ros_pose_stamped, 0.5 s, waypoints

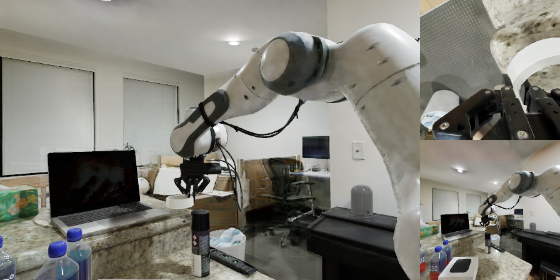R 748 -205 160, 28 -16 -95, 47 88 0, 14. Camera 23 399 365, 72 -70 1, -70 -72 -1
pose: {position: {x: 0.7482, y: -0.2047, z: 0.1599}, orientation: {x: 0.240, y: 0.957, z: -0.042, w: 0.158}}
gripper: {position: 0.0142}

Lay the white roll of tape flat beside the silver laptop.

pose: {position: {x: 0.7558, y: -0.2071, z: 0.1381}, orientation: {x: 0.240, y: 0.955, z: -0.041, w: 0.170}}
gripper: {position: 0.0002}
